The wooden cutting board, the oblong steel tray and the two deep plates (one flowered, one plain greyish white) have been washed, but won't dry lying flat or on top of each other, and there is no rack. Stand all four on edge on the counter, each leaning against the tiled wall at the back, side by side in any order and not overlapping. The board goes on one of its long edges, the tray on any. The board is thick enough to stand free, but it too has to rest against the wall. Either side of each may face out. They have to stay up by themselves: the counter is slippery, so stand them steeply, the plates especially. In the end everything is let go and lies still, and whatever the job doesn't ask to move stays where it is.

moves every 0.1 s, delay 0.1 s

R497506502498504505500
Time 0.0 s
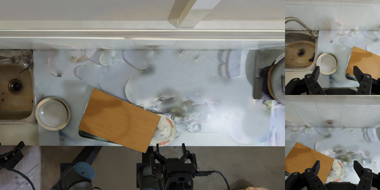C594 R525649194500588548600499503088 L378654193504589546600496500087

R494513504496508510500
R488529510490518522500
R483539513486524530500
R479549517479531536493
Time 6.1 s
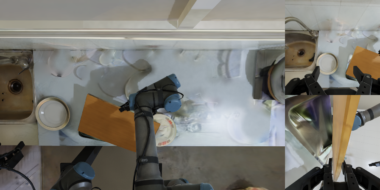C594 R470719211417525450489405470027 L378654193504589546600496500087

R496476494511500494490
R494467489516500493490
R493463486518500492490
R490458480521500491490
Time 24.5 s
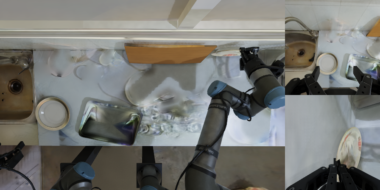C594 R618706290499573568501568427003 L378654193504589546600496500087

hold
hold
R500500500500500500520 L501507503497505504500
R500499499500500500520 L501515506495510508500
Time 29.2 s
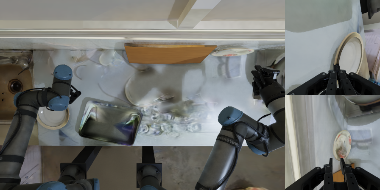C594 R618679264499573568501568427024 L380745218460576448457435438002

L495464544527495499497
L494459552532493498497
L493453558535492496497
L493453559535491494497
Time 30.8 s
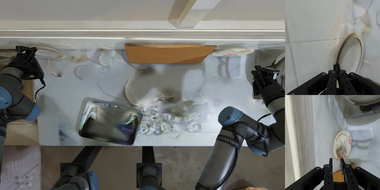C594 R618679264499573568501568427024 L371703287498574567499567426002

hold
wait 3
L500501500
L500502500502500500497
L500503499
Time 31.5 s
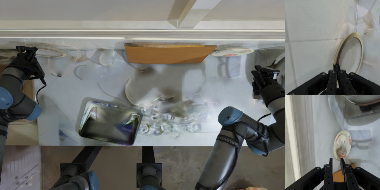C594 R618679264499573568501568427024 L371704287498573569500569427002

L500503499503500499497
L499502500
L499502500
L499502500
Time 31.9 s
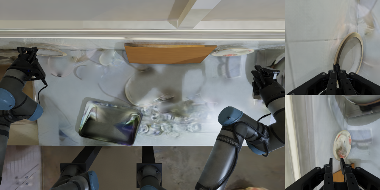C594 R618679264499573568501568427024 L371705287499571570500571429002

L499502500
L499503500
L499503500
L499503500
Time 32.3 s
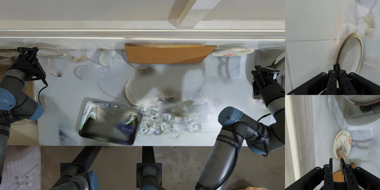C594 R618679264499573568501568427024 L371705287499571571500571429002

L499503500
L500503500
L500500500
hold
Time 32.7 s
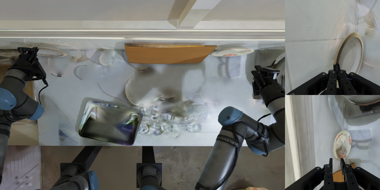C594 R618679264499573568501568427024 L371706287498570571500571430002

L500499500
L500498500
L500497500
L500497500
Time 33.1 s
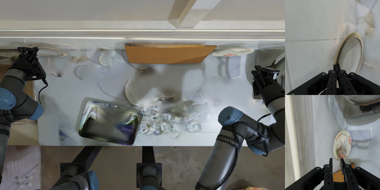C594 R618679264499573568501568427024 L371706287499571571500571429002

L500497500
L500497500
L500498500
L500498500
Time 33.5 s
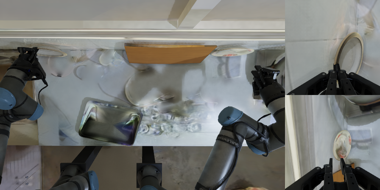C594 R618679264499573568501568427024 L371705287499571570500570429002

hold
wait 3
L500499500501500500519
L500499500501500500519
L500498498501500500521
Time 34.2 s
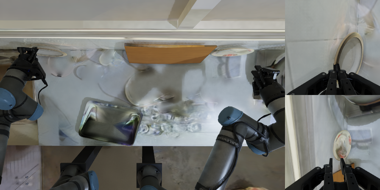C594 R618679264499573568501568427024 L371705287499571571500571429008

L500498496499500500510
L500491489
L500485484
L500476471500499499500
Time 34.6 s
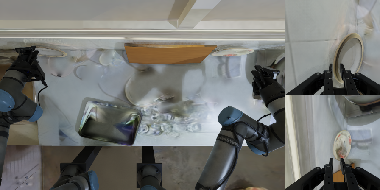C594 R618679264499573568501568427024 L372702285499571571500571429023

L502472463499499498500
L509483452494494491500
L516499448489491485500
L523519441483485478506
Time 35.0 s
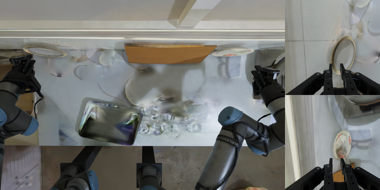C594 R618679264499573568501568427024 L374695271500574568507568427023

L526526439481482477506
L529531437478479477507
L529531438478478478500
L529531438477478480500
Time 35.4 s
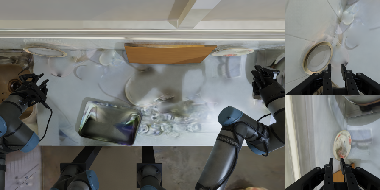C594 R618679264499573568501568427024 L383704250510586550541542419029

L529532438476477481500
L529531438475477484500
L529531437474476485500
L529531437473476488505
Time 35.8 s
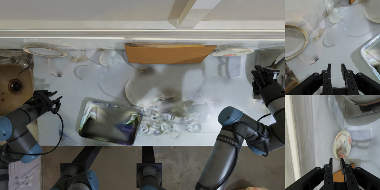C594 R618679264499573568501568427024 L394715228520594527569505428030

L529531437473475489505
L529530439473476492507
L527529441474477493500
L520522456480483496500
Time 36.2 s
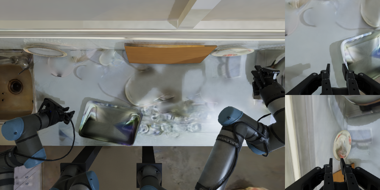C594 R618679264499573568501568427024 L405725205529596502586475456036

L514516469486488497500
L507507487494495499500
L503504494497498499500
hold
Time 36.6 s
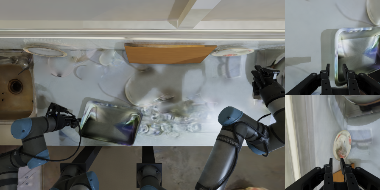C594 R618679264499573568501568427024 L409730195532594491590466473037

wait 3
L501504499
L503507499
L506516498
L509522497
L510528496
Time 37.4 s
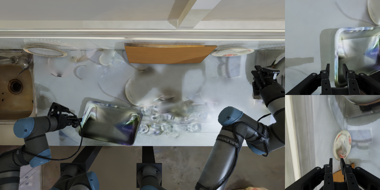C594 R618679264499573568501568427024 L411734195533594491590466473037

L511528496
L510526497
L509522497
L506515498
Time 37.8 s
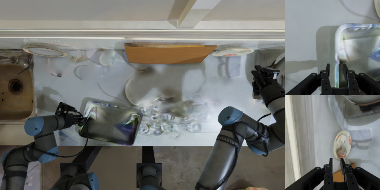C594 R618679264499573568501568427024 L414743194533594491590466473037

L504510498
L502504499499500500463
L501502499499500500463
L500500499499500500463
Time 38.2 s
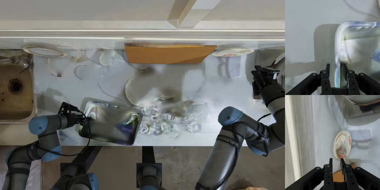C594 R618679264499573568501568427024 L415746194533594490590466473030

L500500500500500500477
L500500500500500500491
L500500500500500500491
L501496504502502500491
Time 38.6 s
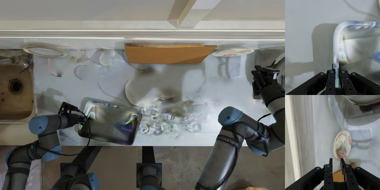C594 R618679264499573568501568427024 L415746194533594490590466473009

L501491507504503500491
L503479517510506501491
L505469524514507501491
L508456535520511503491
L509448541523513504491
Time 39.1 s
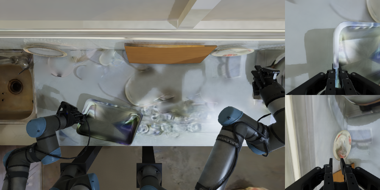C594 R618679264499573568501568427024 L416739200531595499588471463009

L511441546525516506491
L511440547525516507491
L511439547525516509491
L510439547526515510491
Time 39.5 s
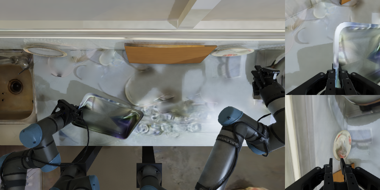C594 R618679264499573568501568427024 L420719216525594522580492441009

L511440547525515511491
L511441548525514512491
L513444551524514514491
L513448553523513515491
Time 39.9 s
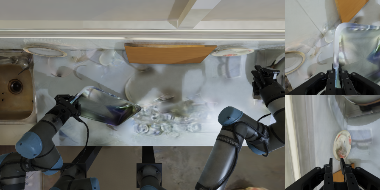C594 R618679264499573568501568427024 L423698233518587547567524430009

L515452557522512517491
L515455559522511518491
L517459562522511519491
L517462563522510520491
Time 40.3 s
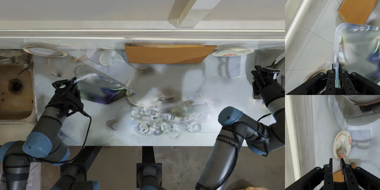C594 R618679264499573568501568427024 L428681253509574567548556432009

L517467563521509521491
L516470562520508522491
L511486551519507522491
L506500542518506522491
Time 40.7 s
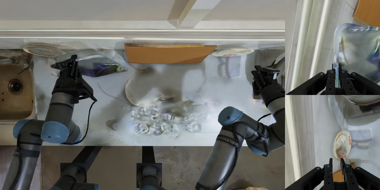C594 R618679264499573568501568427024 L433669276500556583522581446009

L502510526513503517491
L501508518509502512491
L501502507504501505491
L501500503
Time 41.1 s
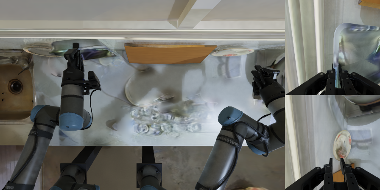C594 R618679264499573568501568427024 L434672285494542591503591458009

hold
L501497500
L500497500
L500498500
L500498500
hold
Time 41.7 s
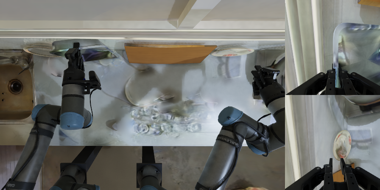C594 R618679264499573568501568427024 L434672286494541591502591459009

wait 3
L500501501500500499491
L500501501500501498491
L500502502
L500503501499502499491
L500504500
